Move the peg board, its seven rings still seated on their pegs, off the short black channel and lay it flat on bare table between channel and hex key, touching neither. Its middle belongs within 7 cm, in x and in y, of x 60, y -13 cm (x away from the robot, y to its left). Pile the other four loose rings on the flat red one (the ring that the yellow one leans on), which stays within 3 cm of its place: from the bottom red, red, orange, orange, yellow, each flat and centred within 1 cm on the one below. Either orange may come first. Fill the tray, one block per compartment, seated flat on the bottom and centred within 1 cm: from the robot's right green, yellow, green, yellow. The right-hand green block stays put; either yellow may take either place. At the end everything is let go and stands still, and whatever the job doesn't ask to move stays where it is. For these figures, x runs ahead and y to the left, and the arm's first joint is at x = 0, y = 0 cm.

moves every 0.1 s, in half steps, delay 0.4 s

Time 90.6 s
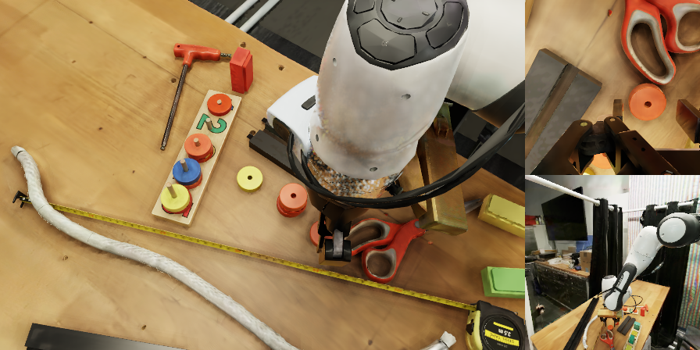C563 R520636300500600500492500400049e566487366

hold
R500500498500500500460
R500500500500500500460
R500500500500500500460
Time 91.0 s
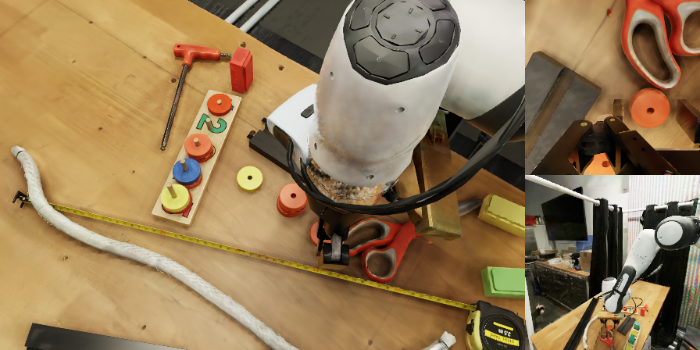C563 R520638300501600500492500400049e565489364

R500500500500500500463
R500500502502500500465
R500500502502500500465
R500500502500500500465
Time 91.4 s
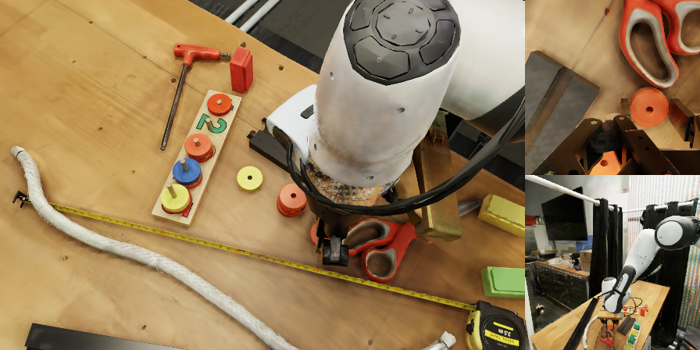C563 R520638300500600500492500400037e565489364

hold
hold
hold
hold
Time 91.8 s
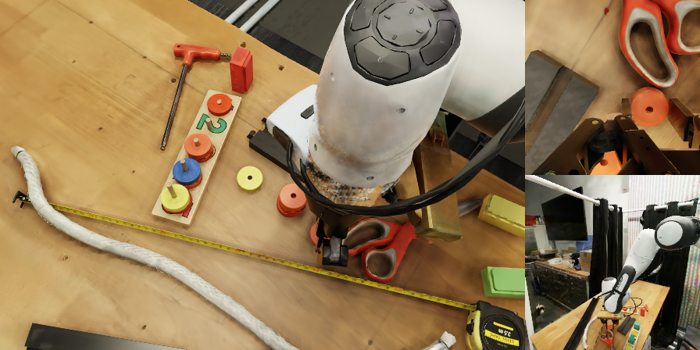C563 R520638300500600500491500400035e566489364

R498470504502500500490
R494440508504500498490
R488426506
R486418505
R485422533
R486430562504498494490
R475448579502498496490
R467462587498496498490
